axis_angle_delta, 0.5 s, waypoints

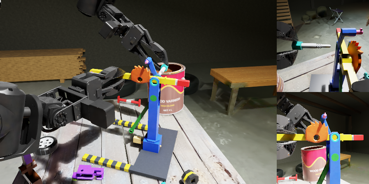R 477 -10 256, 70 71 0, 0 1 -100, 16. L 624 55 261, 64 -44 -63, -55 30 -78, 21. Camera 424 -588 467, 16 90 -41, 99 -17 0

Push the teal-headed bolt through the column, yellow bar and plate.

right position: 0.5 -0.3 0.0; rotation: -0.24 -0.89 -0.39 0.1; gripper: 0.0
left position: 0.0 0.0 0.0; gripper: 0.0
